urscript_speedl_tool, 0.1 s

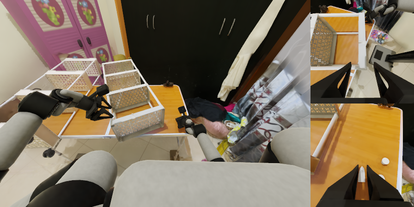R 169 637 480, -31 61 73, 92 0 39, 21. L -217 378 329, 59 77 25, 39 0 -92, 59. Base. Camera 657, 0 70 71, 100 0 0

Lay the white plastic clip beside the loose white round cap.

speedl(in_tool([0.000, 0.000, 0.000, 0.00, 0.00, 0.00]), a=5) # right
rq_move(187) # right
speedl(in_tool([0.000, 0.000, 0.000, 0.00, 0.00, 0.00]), a=5) # left
rq_move(84) # left
set_base([0.000, 0.000, 0.00])
